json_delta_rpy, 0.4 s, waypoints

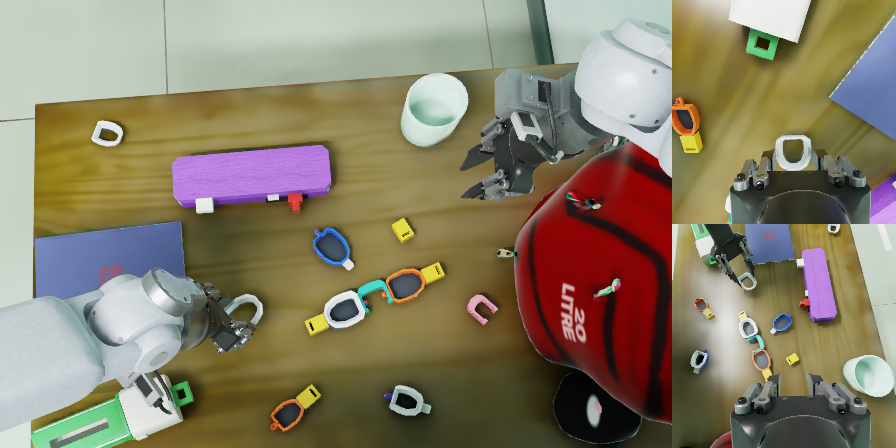R 451 -142 238, 3 38 -93, 100 -9 0, 34. L 353 154 34, 19 -28 -94, 80 59 -2, 45. Camera 121 43 1229, 28 -2 -96, -9 -100 0

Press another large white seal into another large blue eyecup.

{"right": {"position": {"x": 0.0, "y": 0.0, "z": -0.1}, "grip": 0.39}, "left": {"position": {"x": 25.9, "y": -58.6, "z": 17.6}, "rotation": {"roll": 0.4, "pitch": -1.0, "yaw": -33.3}, "grip": 0.00}}
